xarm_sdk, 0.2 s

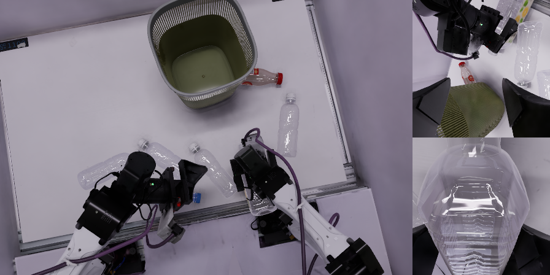R 154 -218 36, 16 2 -99, 6 -100 -1, 85. L 196 -42 274, -24 -82 -51, -38 57 -73, 76. Camera 226 -78 1030, 9 -1 -100, -20 -98 0
right.set_servo_cartesian([154.1, -218.2, 36.2, -179.6, -9.4, 3.3])
right.set_gripper_position(850)
left.set_servo_cartesian([196.5, -41.6, 273.9, -125.0, -26.9, -178.7])
left.set_gripper_position(752)

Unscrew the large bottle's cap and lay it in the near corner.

right.set_servo_cartesian([154.4, -218.2, 36.1, -179.6, -9.4, 3.5])
left.set_servo_cartesian([196.5, -41.7, 274.1, -125.0, -26.9, -178.7])
left.set_gripper_position(755)
